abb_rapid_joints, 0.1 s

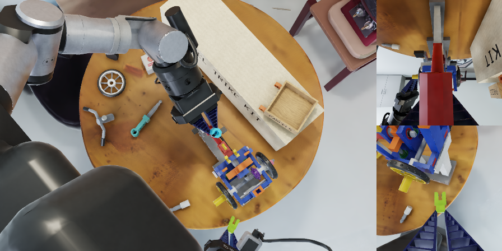R joints -2 -50 64 -100 29 22 -3, 192 -155 97, 51 38 -77, 29 -92 -26, 15. L joints -40 39 -57 -63 109 50 6, 326 56 166, -7 -66 -75, 100 -10 0, 13. Camera 166 -33 1312, 11 12 -99, 74 -67 0
T_ROB_R: MoveAbsJ [-1.6,-50.4,64.2,-99.8,28.6,21.9,-2.5], vmax, fine, tool0;
T_ROB_R: g_MoveTo 14.9;
T_ROB_L: MoveAbsJ [-40.0,38.7,-57.4,-62.9,109.3,50.3,5.9], vmax, fine, tool0;
T_ROB_L: g_MoveTo 12.9;

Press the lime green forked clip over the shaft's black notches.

T_ROB_R: MoveAbsJ [-0.2,-57.2,62.8,-106.7,22.3,20.1,2.0], vmax, fine, tool0;
T_ROB_R: g_MoveTo 0.0;
T_ROB_L: g_MoveTo 0.0;
